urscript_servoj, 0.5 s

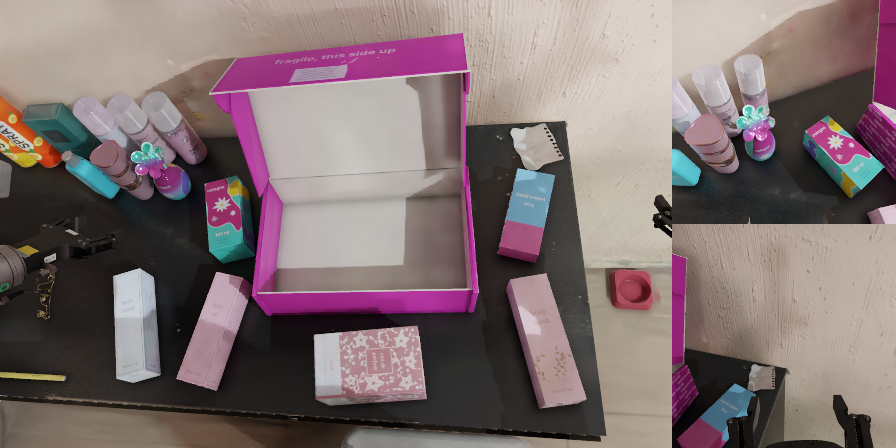R joints -4 10 34 -126 -3 46 51, 468 -321 221, 93 25 -26, 27 -96 2, 70. L joints 38 76 -45 -90 -49 42 -45, 449 514 186, 66 -24 -71, -35 -94 -1, 70. Camera 158 -18 838, 40 20 -89, 7 -98 -19
servoj([-0.0640, 0.1780, 0.5872, -2.1927, -0.0450, 0.8069, 0.8833]) # right
rq_move(0) # right
servoj([0.6565, 1.3229, -0.7852, -1.5676, -0.8500, 0.7342, -0.7811]) # left
rq_move(0) # left

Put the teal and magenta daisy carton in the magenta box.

servoj([0.5496, 1.5539, -0.3991, -1.7334, -1.5603, 0.6720, 0.0032]) # left
